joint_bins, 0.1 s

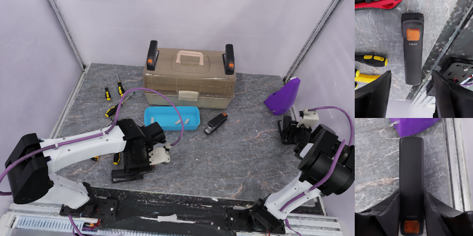R joints -38 103 40 31 -32 -19, 380 -492 49, 89 -1 -45, -1 -100 0, 29. L joints -51 82 58 -66 -1 25, 138 160 101, -1 2 -100, -97 -23 0, 53. Camera -127 -19 854, 55 3 -83, 7 -100 1

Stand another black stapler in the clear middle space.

128 128 128 128 129 128 0 128 128 128 128 128 128 155
